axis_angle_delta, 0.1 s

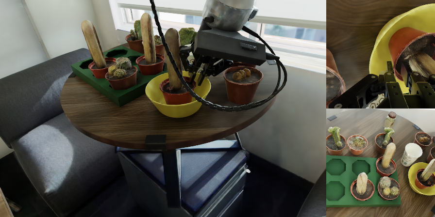R 631 -247 82, -4 39 -92, -69 66 31, 19. Camera 229 -578 379, 52 62 -59, 71 -70 -11

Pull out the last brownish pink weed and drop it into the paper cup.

position: -0.2 -1.4 3.2; rotation: 0.15 -0.44 -0.88 2.1; gripper: 1.9
